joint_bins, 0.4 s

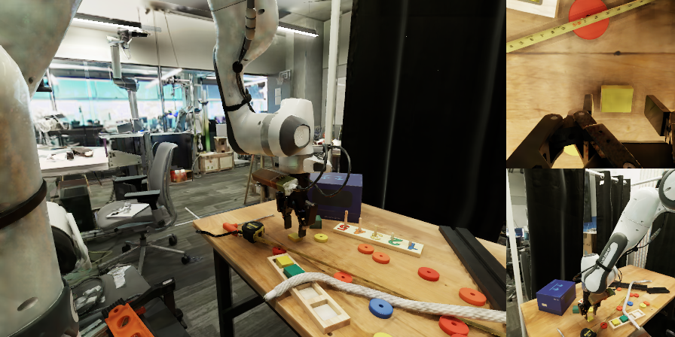R joints 2 29 6 -125 -5 154 21, 554 88 29, 0 2 -100, 15 99 2, 51. Camera 54 -315 338, 65 73 -21, 75 -67 -2

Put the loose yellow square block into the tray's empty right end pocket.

129 132 127 129 127 131 128 161
